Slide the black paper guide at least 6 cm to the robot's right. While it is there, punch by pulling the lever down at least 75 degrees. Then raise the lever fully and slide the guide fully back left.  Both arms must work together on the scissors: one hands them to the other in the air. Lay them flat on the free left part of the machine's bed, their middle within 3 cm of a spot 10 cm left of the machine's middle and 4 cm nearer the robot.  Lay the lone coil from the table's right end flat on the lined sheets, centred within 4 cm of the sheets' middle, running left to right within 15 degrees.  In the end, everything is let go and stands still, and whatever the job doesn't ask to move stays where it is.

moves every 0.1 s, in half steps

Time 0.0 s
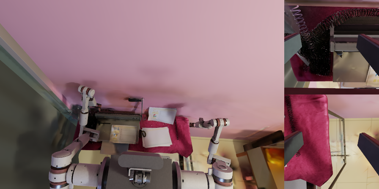C560 R610796345503597524599500489079e626790283 L407791377501600499600499494079e399778325

R474492504503504503500 L505500490500500500489
R443490503503506506500 L510502481499500501489
R422484506504508507500 L514500474499500501483
R413482508505510509500 L516502470497500500489
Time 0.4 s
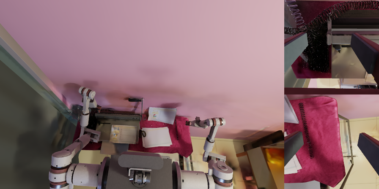C560 R600793348500596528598505482079e617791288 L408791373500600497600500494062e401779324

R399478510508510512500 L517510466497500500484
R390474510508512512500 L519516461499500501489
R383474511508512512500 L517520466497500500484
R385476512508512512500e422494527 L514520471497500500490
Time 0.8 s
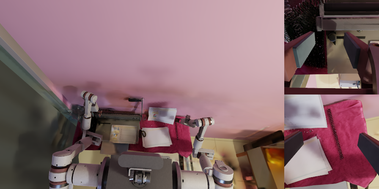C560 R577787351495594534594515471079e600791295 L412793366500600496600499493042e405783320

R383480514508512512500e424494520 L513518475499500501494
R387484515509512510500 L511518479e521516478
R386486514509512510500 L506510489e519510488
R389488514507512510500 L503504497
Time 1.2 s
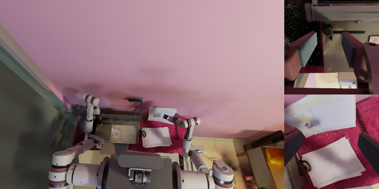C560 R554783356492590542589526461079e584789297 L414796362500600495600500493039e408785316

R399490510505510509500
R410490508505508509500
R423492507505508509500e466492504
R432494505504506507500e478490509
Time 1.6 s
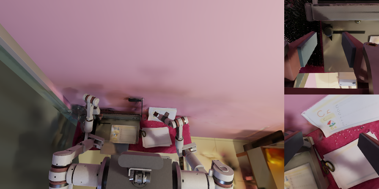C560 R536780359489587547583534456079e573788297 L414796362500600495600500493039e408785316

R463498501
R488502495
R497504494
R497502494
R497502494
R497502494
R499502496
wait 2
R489492502504506504494 L497518494
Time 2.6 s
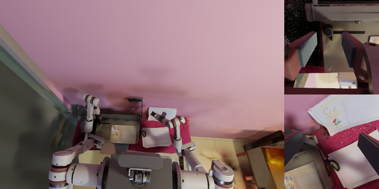C560 R533780360489587548582536455079e572788297 L414797362500600495600500493039e407786315

R479484503509510510494 L495536491
R473480503511512515490 L492548488
R469478504512514516494e503502497 L492554485
R463474504513514518492e507504499 L495550488
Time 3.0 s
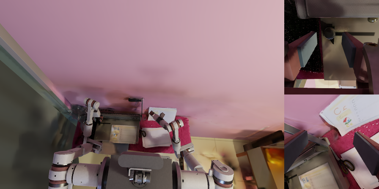C560 R526775361484581557572549451068e570789294 L413807360500600495600499493039e405791308

R463472504515514519495 L497542494
R463472504516516521491 L499532496497500500492e508512476
R460472504516516521494e498506489 L499526499499500499492e514510482
R460472504516516521491e506504497 L501514499500500500472
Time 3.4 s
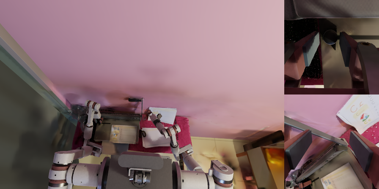C560 R518769362480570569556566449058e568790291 L412813360500600495600499493027e405793303

R461472505515516519495 L500504497499500501476
R461470505515516519492 L500500500500500500486
R459472502516516521495e496504493 L499500499500500500488
R457476503516516521493e503502500 L510500499500500500488
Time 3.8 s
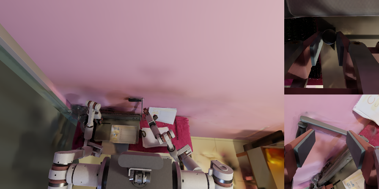C560 R509762364480558579538579452048e567791288 L413813360500600495600499493021e406793303

R459476508516516521500 L521500500500500500488e528500499
R458480511515516519500 L533500497e538500498
R456484510515516519500e493500498 L545500497
R456488510515516519500e497498505 L548500497
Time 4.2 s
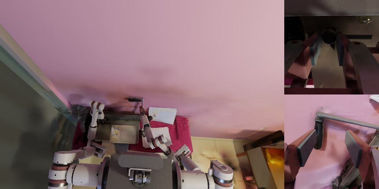C560 R501758366483545588518589458045e565792286 L420813359500600495600500493021e412793303

R455490513516516518500 L550500496
R460492512513512518500 L544500495
R467494511511510515500 L538500498
R471496510511510512500e494492514 L530500497
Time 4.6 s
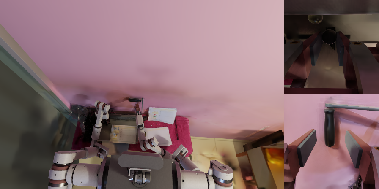C560 R493756370487533593502594467045e563792285 L428813359500600495600500493021e417793302

R474498507509510510500e495490521 L524500497
R486498505504504504500 L513500499
R496498501 Le491500502
Le490500504
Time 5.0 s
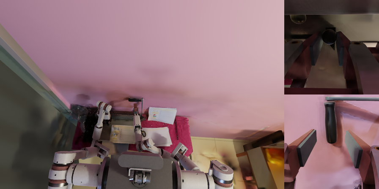C560 R490756370489530595498595470045e563791287 L431813358500600495600500493021e418793303

hold
hold
hold
R496506520
R491512541
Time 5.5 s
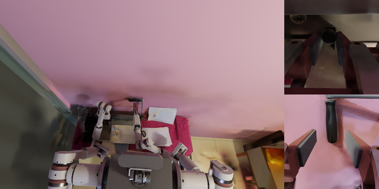C560 R489756373488530595498595470045e563790289 L431813358500600495600500493021e418793303

R492516553
R491516559e513484542
R494516554e516482545
R495512545
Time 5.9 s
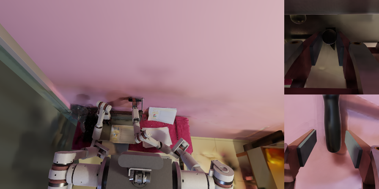C560 R487759384489530595498595470045e565787295 L431813358500600495600500493021e418793303

R498508531500502500493
R500506521500502500493
R499504511500500500467e510492520
R501502501500500500471e510494518
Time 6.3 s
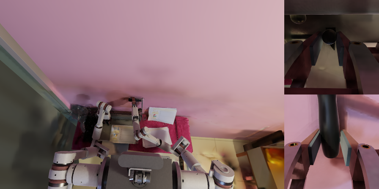C560 R486761388489531594498595469030e566786298 L431813358500600495600500493021e418793303

R501496501501500499481
R500498500500500500481
R500498500501500501481
R499496496
R499496490
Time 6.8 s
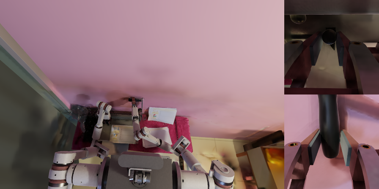C560 R486761388489530595499595469030e566786299 L431813358500600495600500493021e418793303

R498494477
R498492464
R496490460497498503490e498498504
R496492460494496505490e501496507
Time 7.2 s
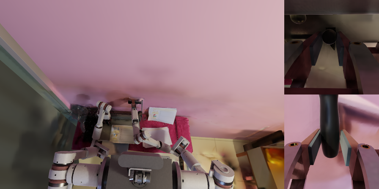C560 R486760381488531594501595469029e565786298 L431813358500600495600500493021e418793303

R498496477487496506524
R498502491480494507525
R496504501470488508520
R497508508458486511500e489468539
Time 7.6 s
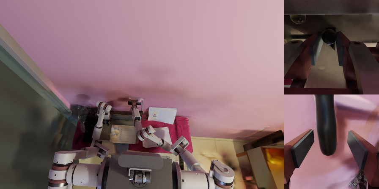C560 R485761378479548585497587450053e563783300 L431813358500600495600500493021e418793303

R498506510454488515500e487460549
R494504505454486515500
R495504497452488516500
R498502489452492516500e488454543
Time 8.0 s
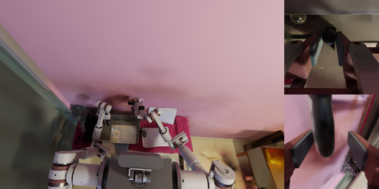C560 R484762378465572560494562422053e558775308 L431813358500600495600500493021e418793303

R496498474455494513492e498456545
R500492470461496511492
R497498452468498510485
R495504435476498506489e498494504
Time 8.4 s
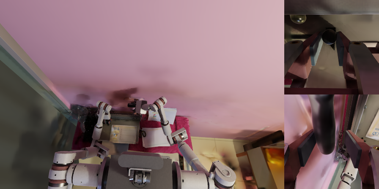C560 R484760373458581542491542410041e556769313 L431813358500600495600500493021e418793303

R493516423483496505492e511510498
R500500500500500500500
R500500500500500500500
R498514453486500502500
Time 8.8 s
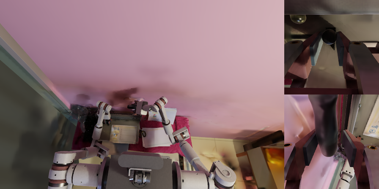C560 R484762367456582537490536407037e559769314 L431813358500600495600500493021e418793303

R493506474
hold
hold
hold
R499500493499496499500
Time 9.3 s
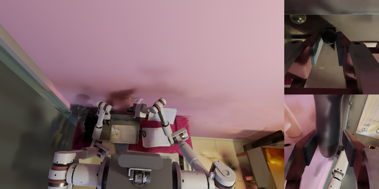C560 R483763364456583535492535407037e558770313 L431813358500600495600500493021e418793303

R499502484
R499508472497498500500
R498512459496498501500e522508504
R497518449e528514502
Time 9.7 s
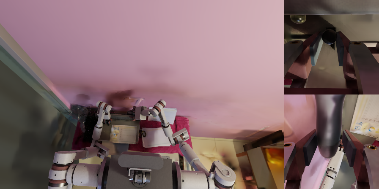C560 R482764358455583532492532406037e559771312 L431813358500600495600500493021e418793303

R499526445499498499500
R496532439
R496538436
R495544437497500500500e518532473
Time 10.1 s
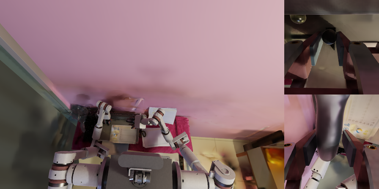C560 R481771345454583531493531405037e561778306 L431813358500600495600500493021e418793303

R493548439494500500500e520532471
R497554446
R497558449499502496500
R497560455497502494500
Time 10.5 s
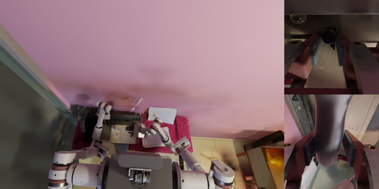C560 R480783333456585530493529405037e564785298 L431813358500600495600500493021e418793303

R496558460496500496500
R499552469496500496500
R499548474495500497500e497524455
R498534483496500498494e495520459
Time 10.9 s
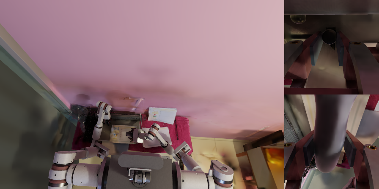C560 R480793327459587527493527404036e566790291 L431813358500600495600500493021e418793303

R498522489499500499494
R500510494
R500502497
hold
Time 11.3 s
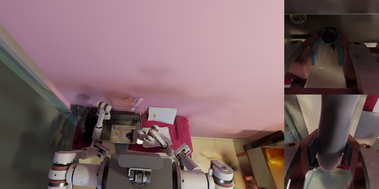C560 R480795326459587527493527404031e566791289 L431813358500600495600500493021e418793303

hold
R501492501499502501500
R501484504
R501466516
R503452524500500503500
R504438537501498504500
